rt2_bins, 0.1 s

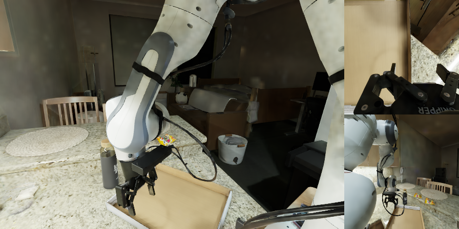R 387 229 12, -23 -9 -97, -39 92 1, 89. Camera -4 403 443, 78 -55 -30, -57 -82 2

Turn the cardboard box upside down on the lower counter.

0 128 128 129 128 128 128 0
